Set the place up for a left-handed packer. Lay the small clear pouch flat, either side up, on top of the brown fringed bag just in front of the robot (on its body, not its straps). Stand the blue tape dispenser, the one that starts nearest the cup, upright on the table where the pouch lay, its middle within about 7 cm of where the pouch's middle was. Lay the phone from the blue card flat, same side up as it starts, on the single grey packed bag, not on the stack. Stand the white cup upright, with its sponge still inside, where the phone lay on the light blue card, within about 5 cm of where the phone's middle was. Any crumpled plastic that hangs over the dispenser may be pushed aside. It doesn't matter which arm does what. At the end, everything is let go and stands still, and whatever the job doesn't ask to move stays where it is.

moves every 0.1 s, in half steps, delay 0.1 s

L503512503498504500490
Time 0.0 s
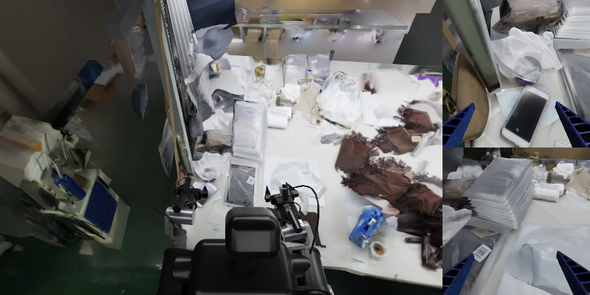C554 R566790397485526595599497516104e589781267 L458790396512555582599501485103e446787289

L506522507494508501490
L511552512489516505494e442486513
L519572518485526507500e425480521
L523598521478534509500
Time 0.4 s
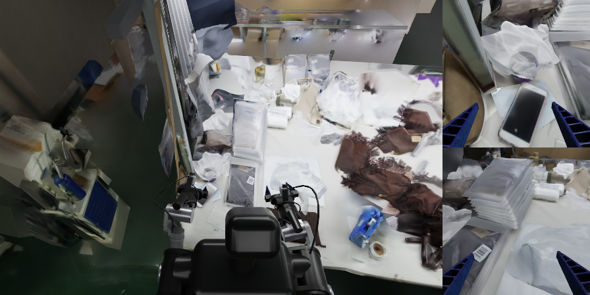C554 R566790397485526595599497516104e589781267 L460797398519560578597502475094e440786291

L527604527476536510500
L525602527478532509500
L524596525479530507500
L519578520483526506500
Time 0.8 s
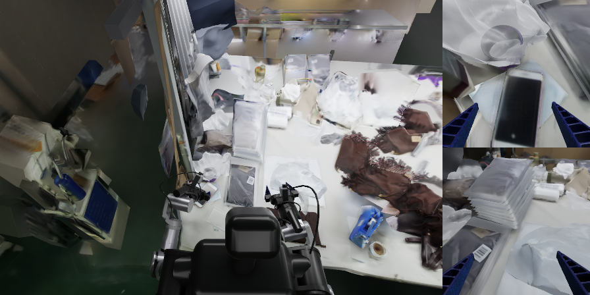C554 R566790397485526595599497516104e589781267 L465814402531571563589503454094e433782299

L514562515485520506500
L510540510491512504500
L506524507494508501500
L503510503
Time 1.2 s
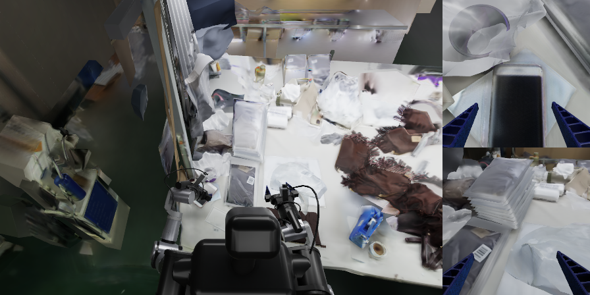C554 R566790397485526595599497516104e589781267 L468828406537578550580500441094e433779308

hold
hold
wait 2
L504504501
L507508504
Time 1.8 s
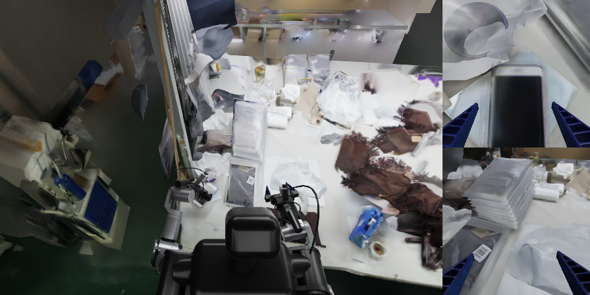C554 R566790397485526595599497516104e589781267 L469829406537579549580500440094e433778310

L507510504
L507510504
L507510504
L508508506
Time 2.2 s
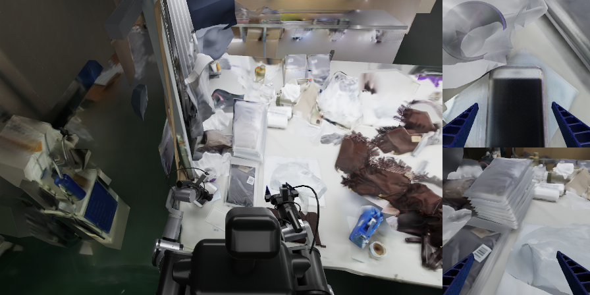C554 R566790397485526595599497516104e589781267 L470831407538579549580500440094e434779310

L508508506
L507510504
L507510504
L505512503
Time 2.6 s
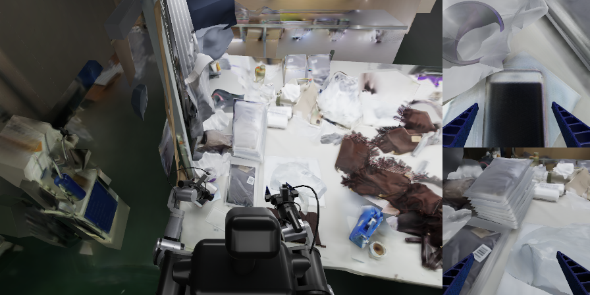C554 R566790397485526595599497516104e589781267 L471832408538579549580499440094e435779311

L502512501500502502500
L500514500
L500512500
L502512500
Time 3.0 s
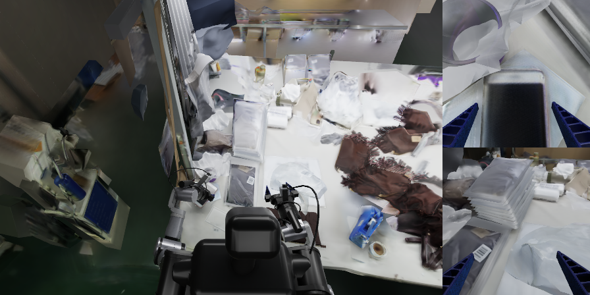C554 R566790397485526595599497516104e589781267 L472835408537579549579500439094e436779311

L502512500
L500512498e492498500
L500514498e490496500
L500500500500500500500
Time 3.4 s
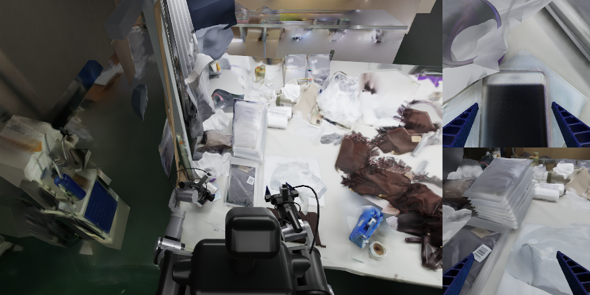C554 R566790397485526595599497516104e589781267 L472836409538578549579500439094e435778312

L500500500
hold
hold
L500500498500500500474
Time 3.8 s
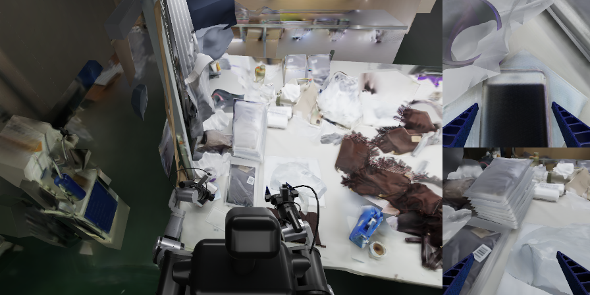C554 R566790397485526595599497516104e589781267 L472836409538578549579501439094e435778312

L500498498500500500474
L500498498500500500485
L500500500500500500488
L500500500500500500488
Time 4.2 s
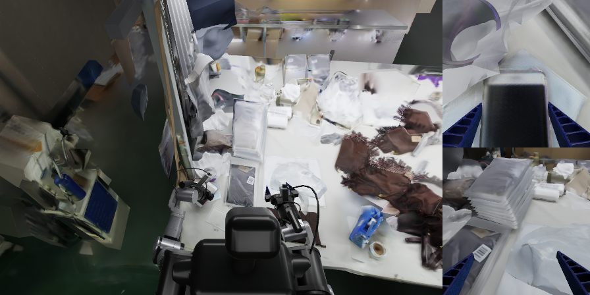C554 R566790397485526595599497516104e589781267 L472836409538578549579500439081e435778312

L500500500500500500488
L502488501
L504476501
L512444506
L516420509
L547426518504494499490
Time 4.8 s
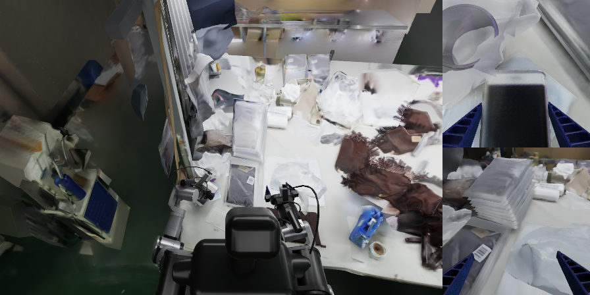C554 R566790397485526595599497516104e589781267 L474829408538579548579499439081e435778313

L575446522504490499490
L609470518502488500490
L614484523502484500490
L624492521500486498490e567486540
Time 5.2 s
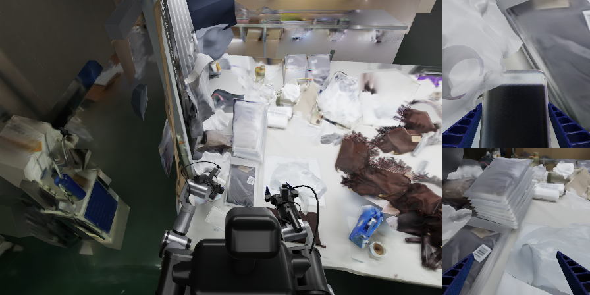C554 R566790397485526595599497516104e589781267 L489821412532579553585500447081e444777318

L618494524500486500490e564476545
L612496523502488501490
L611500518500488500490
L577516513500492500490
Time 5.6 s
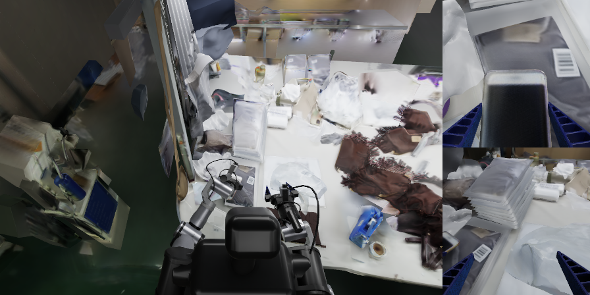C554 R566790397485526595599497516104e589781267 L512821417526579556590500457081e458773326

L552528511500496500490e520476526
L522538505e497480523
L514528507
L507518504
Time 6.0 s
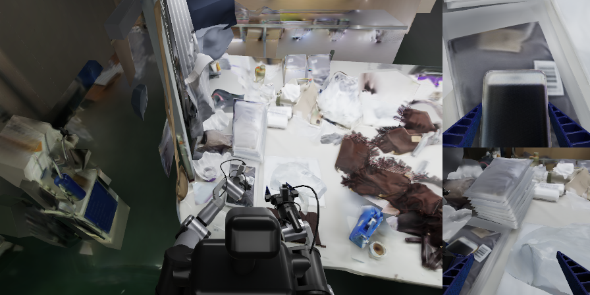C554 R566790397485526595599497516104e589781267 L522826418525579556592499460081e465769330

L507510503
L507500503e489490513
L504500501e487490513
hold
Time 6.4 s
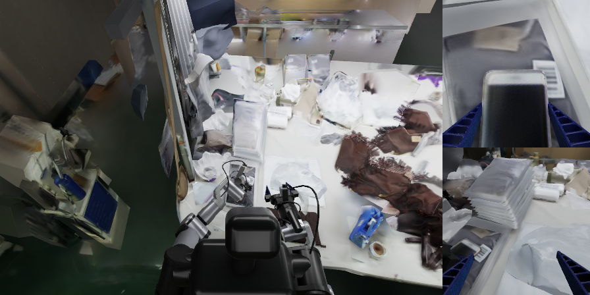C554 R566790397485526595599497516104e589781267 L523829419525579556592499460081e465768331

hold
hold
L500498500500500500522
L500498500502500500522
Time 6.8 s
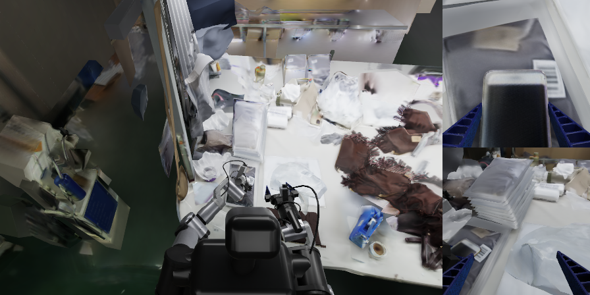C554 R566790397485526595599497516104e589781267 L523829419525579556592500460084e464768332

L502498500502500500516
L500502500e492492508
Le492492508
hold
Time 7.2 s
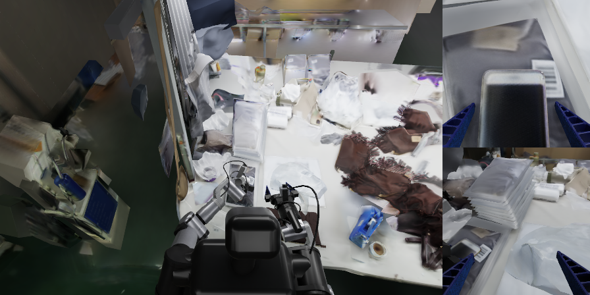C554 R566790397485526595599497516104e589781267 L523829419525579557592499460102e463767332

hold
hold
hold
L499486496
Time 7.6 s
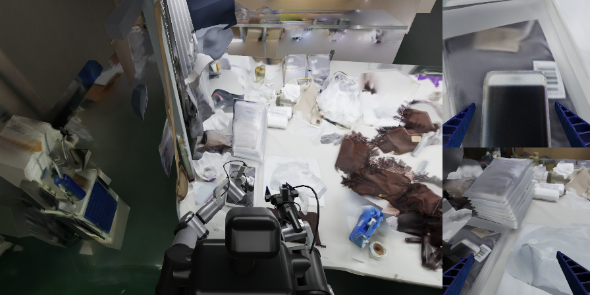C554 R566790397485526595599497516104e589781267 L523829419525578557592500460102e463767332

L497472495
L489444488
L479424482e453480519
L451434466496494499500e430488510
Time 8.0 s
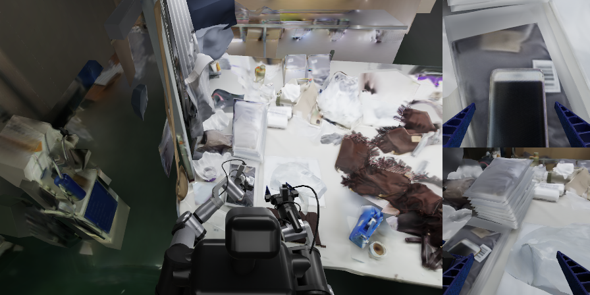C554 R566790397485526595599497516104e589781267 L521821417524579556592500461102e458767333

Re513496503 L423456450495490503500
Re515496503 L402484432490486502500
L395494428490484502500
R489504496495496497500 L391498427490484502500
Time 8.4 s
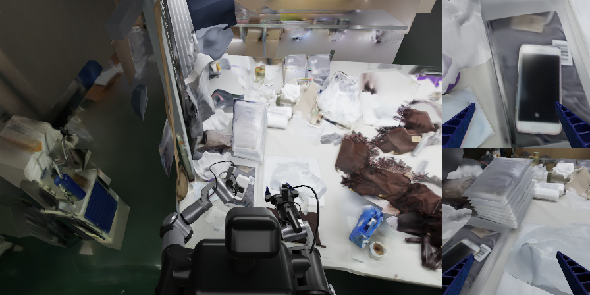C554 R566790397485526595599497516104e591781267 L504813406518582554595500469102e443767330

R477508491493492496500 L393498426490484500500
R448518481483482488500 L389498427490484500500
R426530472473476482500 L389498427490484502500
R406532464468470479500 L388498431490482502500
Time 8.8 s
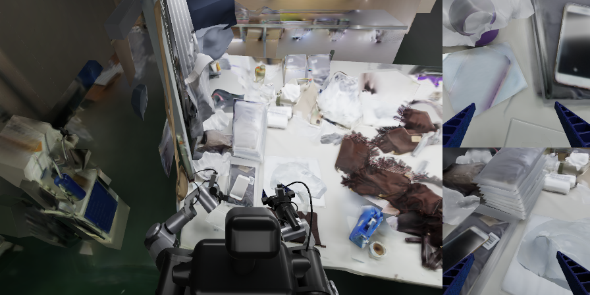C554 R561793394480534592597494523104e593781269 L483813393512586550598499479102e428770321

R394540459464466476500 L388498433490482502500
R392540457463462474500 L385498436492482502500
R392538459463462474500 L383498439492482500500
R399540462463466472500 L380498442494480499500e420450420
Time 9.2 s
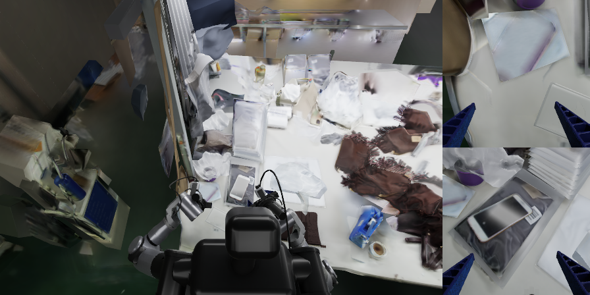C554 R537802384467564569584487552104e592781290 L457813377504590544600499493102e411766305

R396540460463466474500 L378496444494480501500e425440417
R396542460463466474500 L377498446494480501500
R401544461463466472500e429458619 L376498451496480501500
R403546463465468471500e425446610 L380498452496480501500
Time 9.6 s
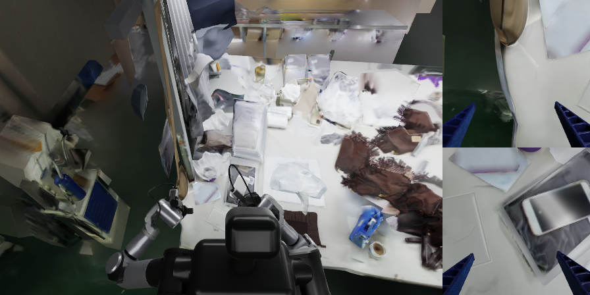C554 R513811375466586539564492576104e579779314 L432812366498591541600499507102e398756288

R412548467467470471500 L389498456494482501500
R428550472477480479500 L409500463496484501500
R448552481486490485500e450468534 L426500472498486500500
R469548489494498491500e481476525 L452500480498492499500
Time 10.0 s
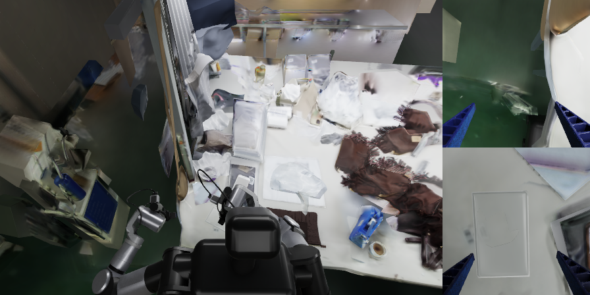C554 R494820367474596513546501589104e562770329 L412812358493592538598500518102e394749274

R484540500501502494500 L471500488498494499500
R494530499 L487500495e505506495
R499520502 L496500499e504508499
R505510505e512484518
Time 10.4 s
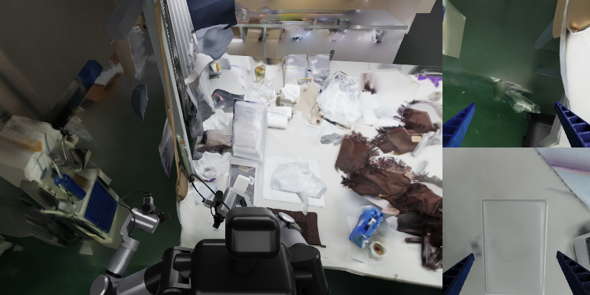C554 R489826365476596511544501590104e559768331 L407812356492593537598500521102e395748271

R510506506e515484519
R513504513
R510504508
R510504508
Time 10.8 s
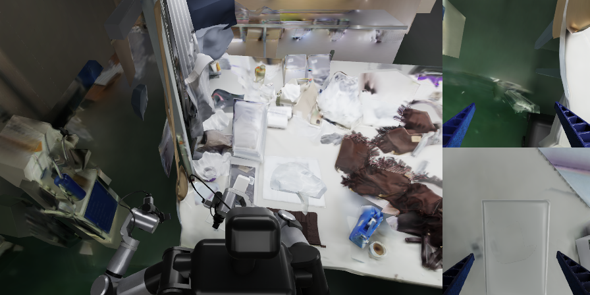C554 R488827364476596511544501590104e560766333 L407812356492593537598500521102e395748271

R510504508
R508502506
R505500505
R503500503
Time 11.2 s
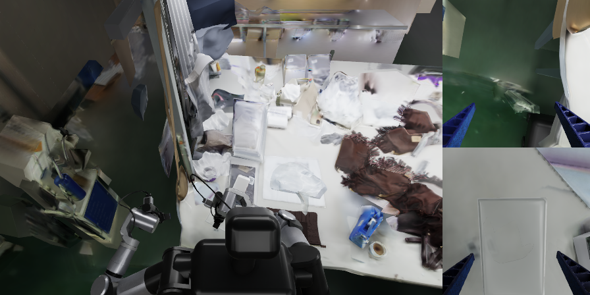C554 R489828365477597511546500589104e560766333 L407812356492593537598499522102e395748271

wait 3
R500506498
R501512496
R501512494
R501512494e515482519
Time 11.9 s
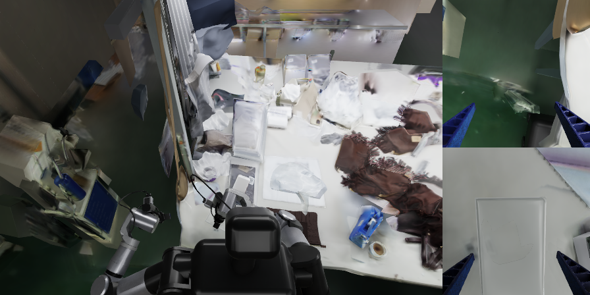C554 R490829365477597512546500589104e561766333 L407811356492593537598500522102e395748271

R501514494500502500500e518478523
R504510499
R501510494
R501512494
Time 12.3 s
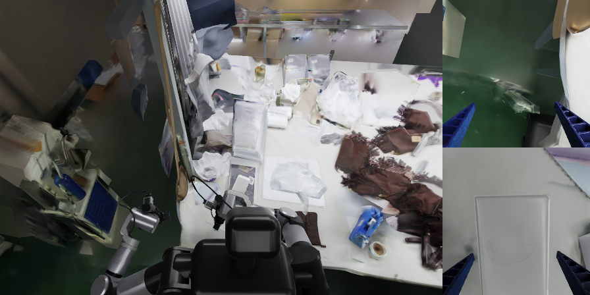C554 R490831364477597512547500588104e563764335 L407812356492593537598500522102e395748271

R501512496e508490508
R501514496e507486513
R502514501
R500512498
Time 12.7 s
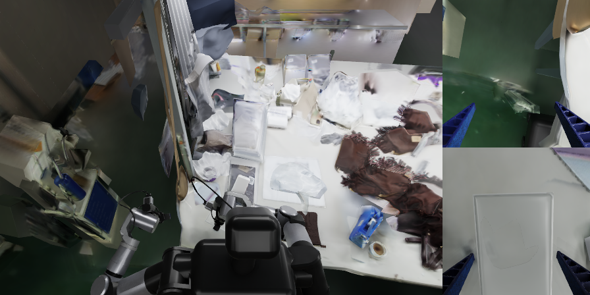C554 R490833364477597512547500588104e563763336 L407812356492593537598500522102e395748271

R500510498
R499514496
R499510496
R499508496e502488510
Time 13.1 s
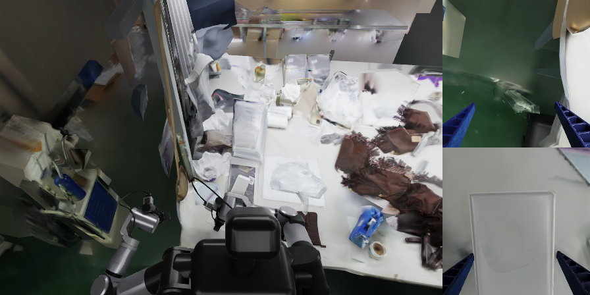C554 R490836364477597513547500588104e563763336 L407812356492593537598500522102e395748271

R498508499e503486512
R502510501
R502512500
R500500500
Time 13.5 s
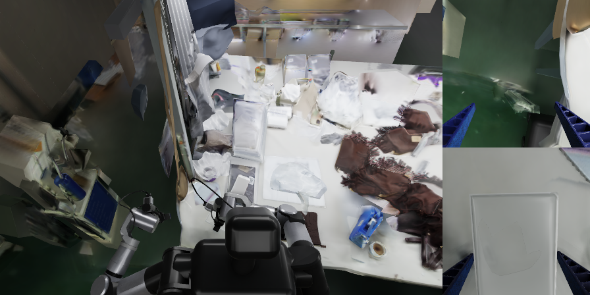C554 R489836364477596512547500588104e563761338 L407812356492593537598500522102e395748271

R500500500
hold
hold
R500500498500500502483
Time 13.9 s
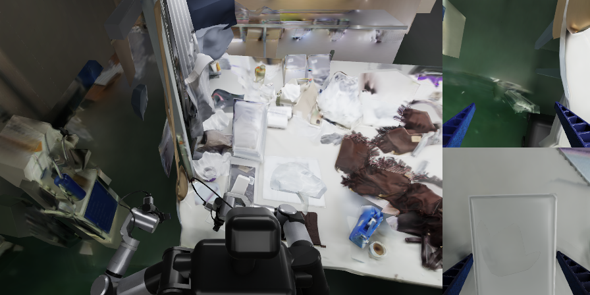C554 R489836364477597512547500588104e563761338 L407812356492593537598500522102e395748271

R500498498500500502483
R500498498500500500490
R500498498500500500492
R500498498500500500492
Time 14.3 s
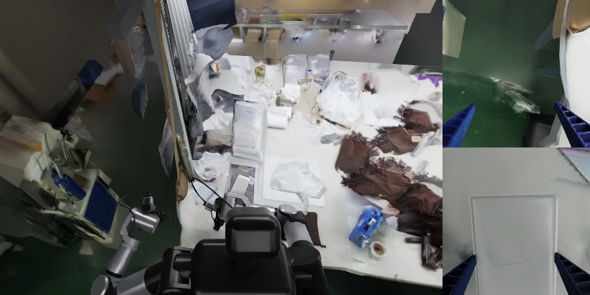C554 R489836364477596513547500588095e564761338 L407812356492593537598500522102e395748271

R500500500500500500492
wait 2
R500486500
R502472500
R513442501
R523420501
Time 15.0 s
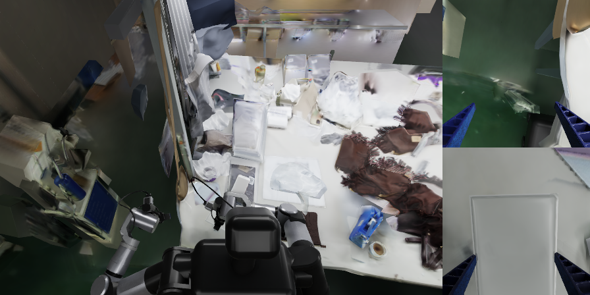C554 R490832363477597512547500588095e566760338 L407812356492593537598500522102e395748271

R557432499500496502490
R593458493500492502490
R622482488500492500490
R625492483500492500490
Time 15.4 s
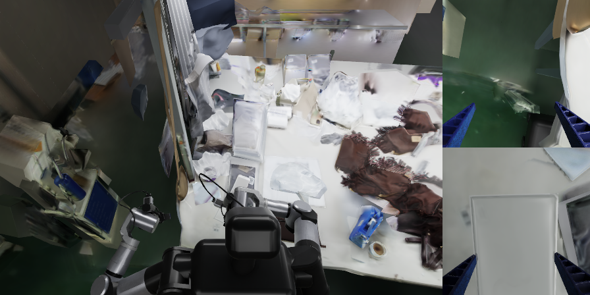C554 R505821363477597512544500590095e580756339 L407812356492593537598500522102e395748271

R627496483500492500490
R627496483499492502490
R630494484499494502490
R630496484500494500490
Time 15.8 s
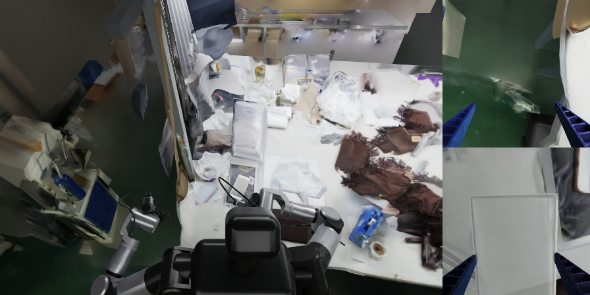C554 R529820360476596510538500592095e602752332 L407812356492593537598500522102e395748271

R630496484500494500490
R630496484500494500490
R631498488500494498490
R628500487498494499490
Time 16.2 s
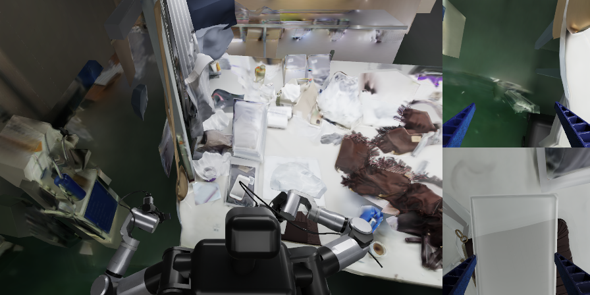C554 R559819357475596509532500595095e624739315 L407812356492593537598500522102e395748271

R597516492
R567530497500500500490
R536536496
R524536497
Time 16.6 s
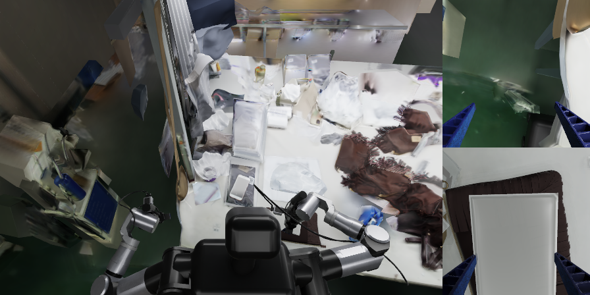C554 R577823356475596507529500596095e631730305 L407812356492593537598500522102e395748271

R510526498
R508516498
R504508501
Re499512494
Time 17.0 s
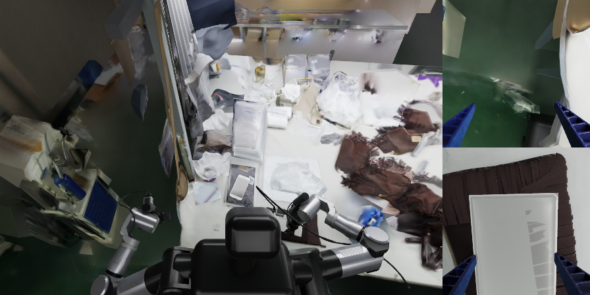C554 R579827356475596507530500596095e631732304 L407812356492593537598500522102e395748271

Re499510494
hold
R500500500500500500514
R500498500500500500509
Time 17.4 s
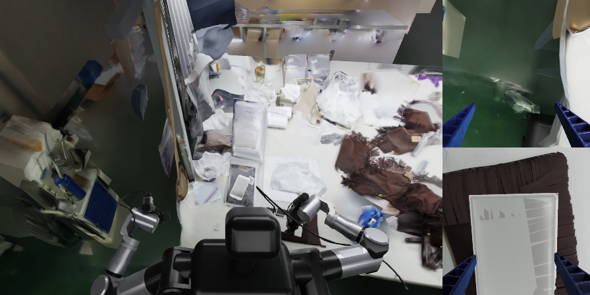C554 R579828355475596507530501596096e631733304 L407812356492593537598500522102e395748271

R500498500500500500507
hold
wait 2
R500486500
R500474500
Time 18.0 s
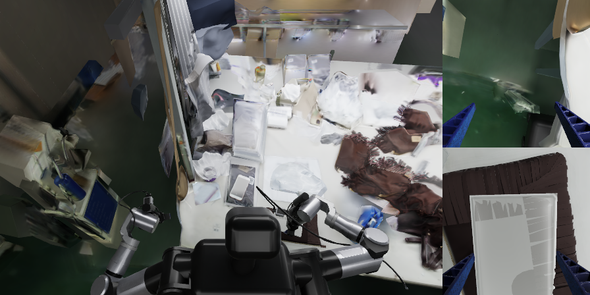C554 R579827355475596507529501596102e631732304 L407812356492593537598500522102e395748271

R500440502
R500414502
R524412507504514499500
R548422501504528499500
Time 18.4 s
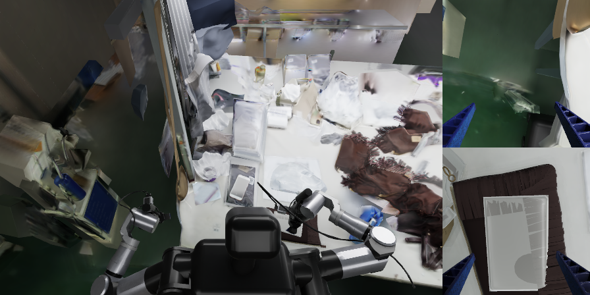C554 R580814355475596507532501595102e633722302 L407812356492593537598500522102e395748271

R587452496503548497500
R614478494503562497500
R631494488503570497500
R635496487503572495500
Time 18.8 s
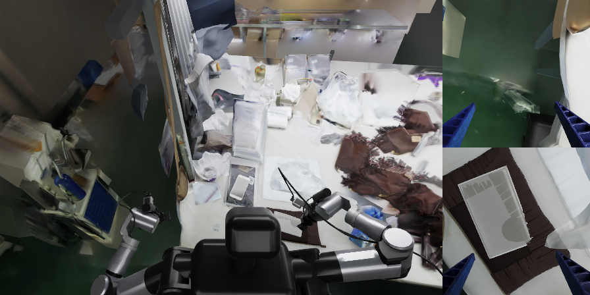C554 R598805355480596519564498576102e632700295 L407812356492593537598500522102e395748271

R636498485501572496500
R637498487501572496500
R639496488501572494500
R637494489501572494500
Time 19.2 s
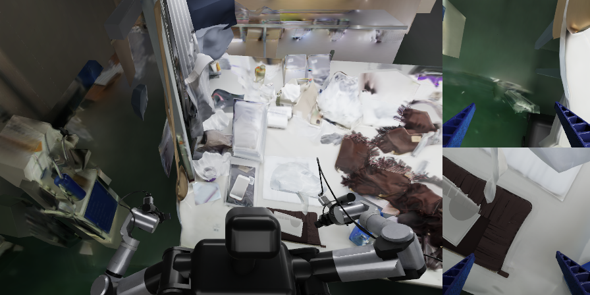C554 R625804353495596527594496533102e627686292 L407812356492593537598500522102e395748271

R636494491501572494500
R636496493501570496500
R634498494499568496500
R636498495499566494500
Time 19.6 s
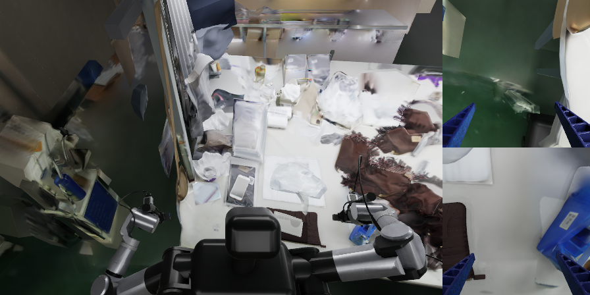C554 R653803351512596525598493481102e628688292 L407812356492593537598500522102e395748271

R626496504501558496500
R618496504501554496500
R596496507501544496500
R574496510501534498500
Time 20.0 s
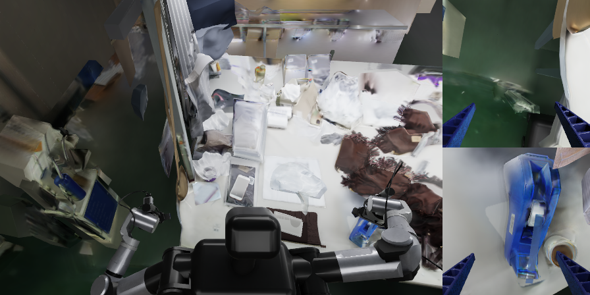C554 R677803350524596516582489444102e633701293 L407812356492593537598500522102e395748271

R549496507502522500500
R530496505502514500500
R515498505502506500500
R505500503
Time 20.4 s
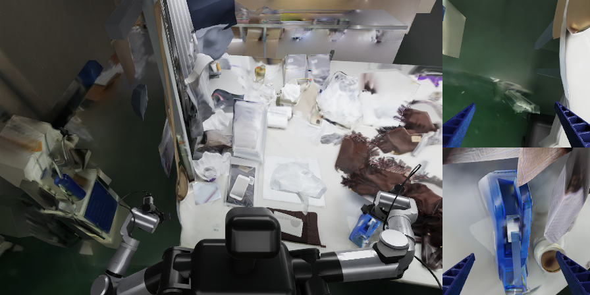C554 R686803351526596513573489433102e634710295 L407812356492593537598500522102e395748271

hold
hold
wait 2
R498504499501500498500
R493508496503498495500
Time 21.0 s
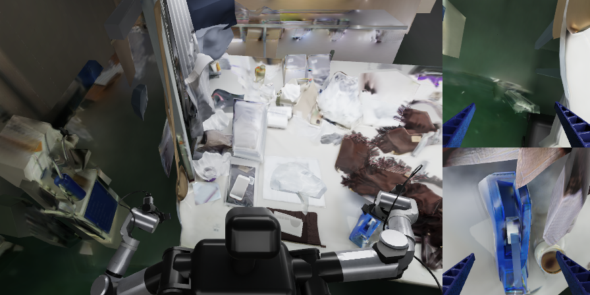C554 R687803351526596513573489432102e634711296 L407812356492593537598500522102e395748271

R483518481506496492500
R477526472510494490500
R481548472504494493500
R487564480503496495500
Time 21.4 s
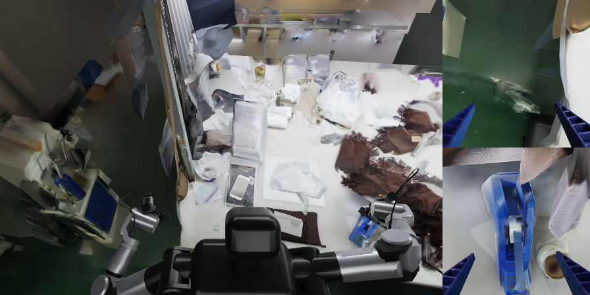C554 R684806349532592521574489433102e633703293 L407812356492593537598500522102e395748271

R502572500
R512576507
R516566517
R517554519
